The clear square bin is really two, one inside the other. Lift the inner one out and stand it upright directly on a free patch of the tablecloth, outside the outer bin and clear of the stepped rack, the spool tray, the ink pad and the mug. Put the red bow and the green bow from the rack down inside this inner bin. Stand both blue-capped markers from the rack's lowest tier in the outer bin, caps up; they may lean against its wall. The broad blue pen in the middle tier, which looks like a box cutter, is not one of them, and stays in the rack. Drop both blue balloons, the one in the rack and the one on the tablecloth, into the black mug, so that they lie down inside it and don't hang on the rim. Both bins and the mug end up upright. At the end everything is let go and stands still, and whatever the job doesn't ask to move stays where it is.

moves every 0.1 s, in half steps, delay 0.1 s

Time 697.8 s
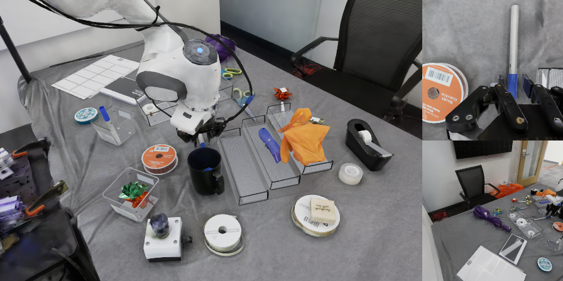C541 R487646410493595530597500523036e408503370

R505498497
hold
hold
hold
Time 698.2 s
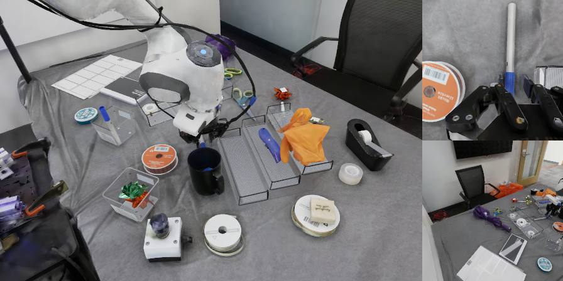C541 R488646410493595530597500523036e408504370

hold
R497506499
R496510497
R496516497
R497520495
R498518496
R501512497
R504506500
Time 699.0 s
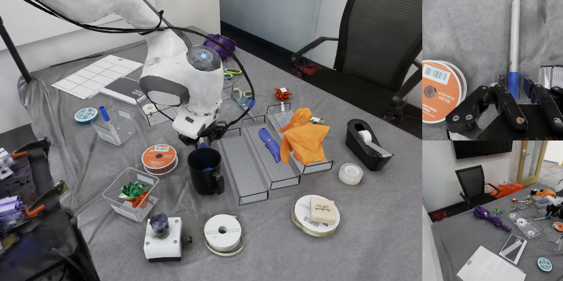C541 R486648410492595530597501523036e409505370

R507504501
R507502501498502496464
R507502501498502496464
R507502501498502496467
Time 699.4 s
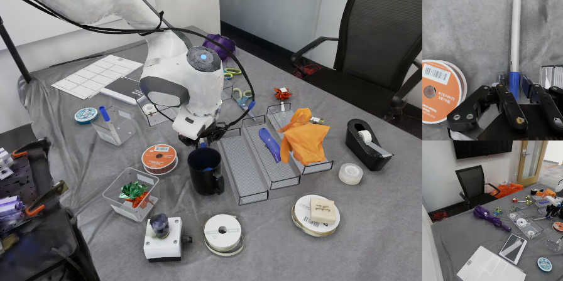C541 R487648410492595530597501523023e409505370

R504504500499502498477
R503504501499502498485
R503504501499502498485
R503504501499502498485
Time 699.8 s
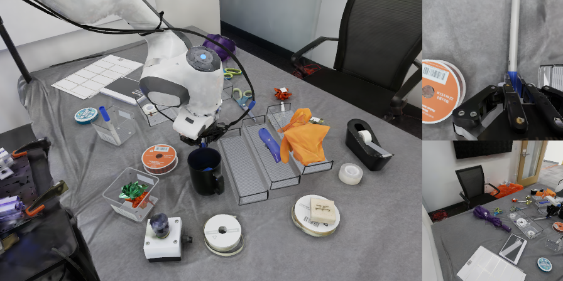C541 R487648410493595530597500523015e409505370

hold
hold
R497504499
R497502499
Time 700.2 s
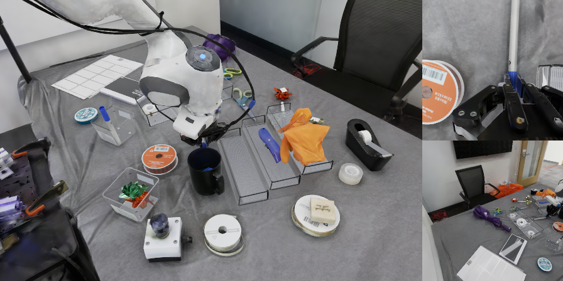C541 R488648410493595530597500522015e409506370

R497502499
R497502499
R497502499
R497502499
R497502499
R497502499
R497502499
R497502499
R497476499
R497448499
R491404500490498498490
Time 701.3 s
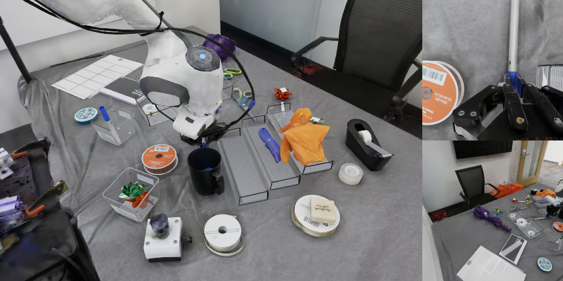C541 R488648410494595530598500522015e408504371

R485362501480496497490
R470340502464494496490
R452332502453492495490
R440340501447492493490
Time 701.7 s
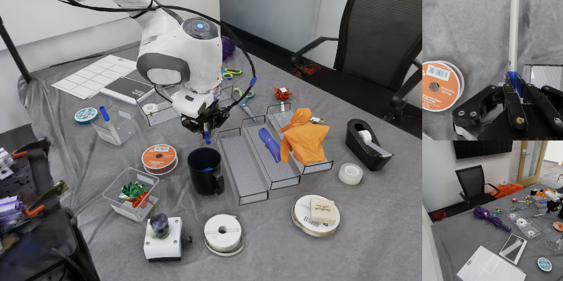C541 R490632411498598517597498523015e401496376

R434354498445492494490
R427370492445494494490
R423384490445494492490
R417398491445496492490
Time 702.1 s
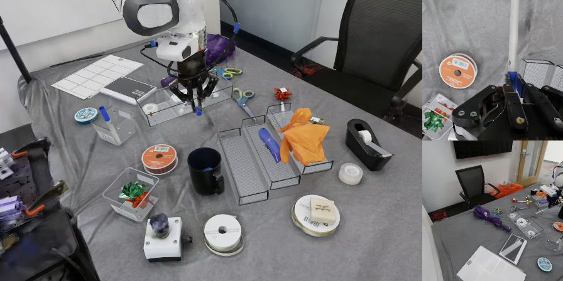C541 R483614415503599490596499528015e388486384

R411408493444496490490
R407420498444496490490
R405426499445496490490
R427442492458496492490
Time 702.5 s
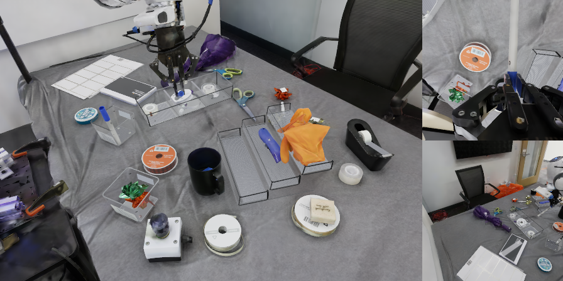C541 R471605419509593464595502530015e379481389

R427448492461496493490
R426450491458496492490
R434452489462498492490
R428452499460496491490
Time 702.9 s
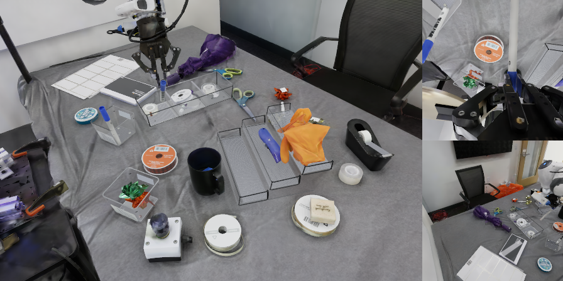C541 R460601422513584448595505531015e374480393

R421450504457496490490
R434452502461496490490
R430454508460494491490
R430454508457494490490
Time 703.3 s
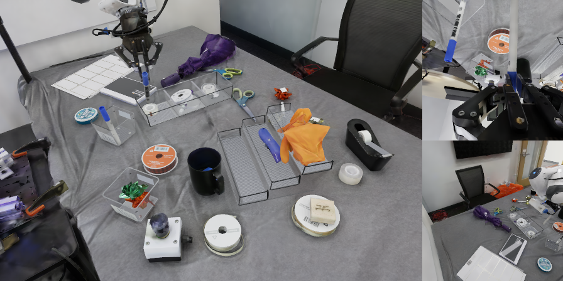C541 R448598426517574434595506532015e370481397

R443460507460496491490
R442458514457496490490
R440456519454496490490
R451458518460496491490
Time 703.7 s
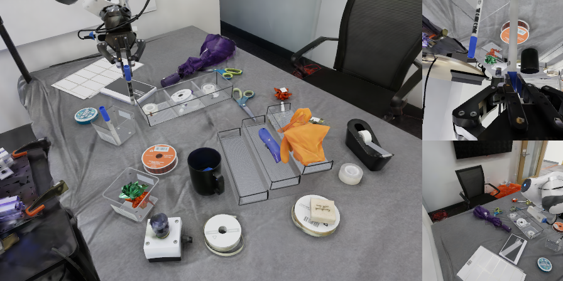C541 R436594428521559422594509533015e367482403

R451464523461496490490
R456468520463496489490
R462470517466496490490
R468472516470498493490
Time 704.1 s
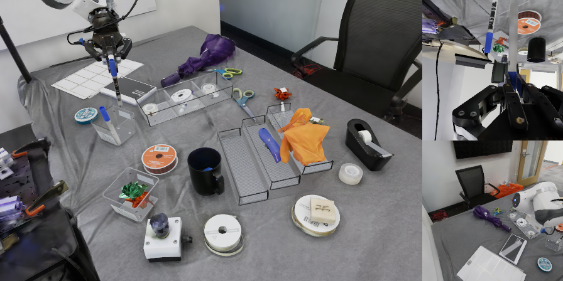C541 R427593431525545414594511533015e365486410

R479480511475498495490
R488486508482500496490
R496490504485500497490
R498490501487500497490
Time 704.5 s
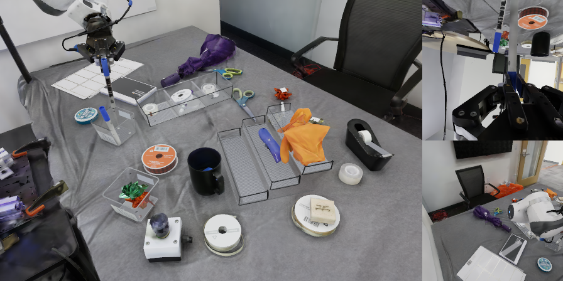C541 R422595433527537411594512533015e364490415

R498488501489500496490
R496486502489500496490
R496486504490500498490
R497484504490500498490
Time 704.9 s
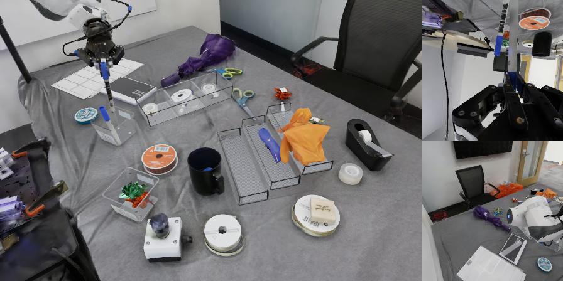C541 R421597433528534410594512533015e364492417

R502480504493500499490
R503476501493500499490
R504474500493500499490
R504472500493500499490
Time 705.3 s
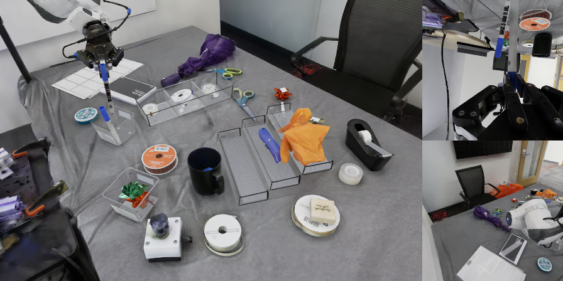C541 R420598433528534410593512533015e364493418

R505472502495500498490
R505478502
R505486502
R505492497
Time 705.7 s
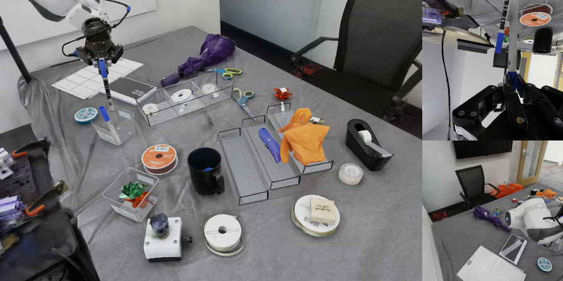C541 R420595434528531409594511533015e364493418

R504498496
R503500496
hold
hold
